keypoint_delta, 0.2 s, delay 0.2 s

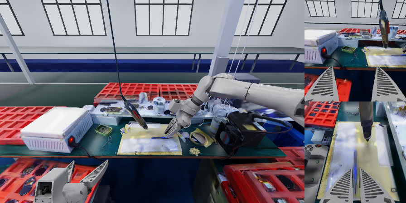R 84 505 498, -51 86 -1, -2 0 100, 20. L -243 456 291, -2 39 92, 100 0 2, 119. Base. Camera 539, 0 51 86, 100 0 0

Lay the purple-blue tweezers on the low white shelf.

R496512498502500502502501493 L500500500 B500500500
